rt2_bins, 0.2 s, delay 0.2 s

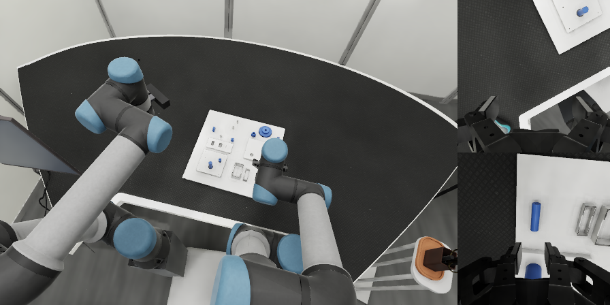R 327 -176 107, 23 -8 -97, 11 99 -6, 28. L 326 259 295, -3 2 -100, -64 -77 0, 85. Camera -124 -36 1061, 47 2 -88, 9 -100 2

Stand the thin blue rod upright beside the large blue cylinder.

0 128 128 126 128 127 128 172 128 128 128 128 128 128 0
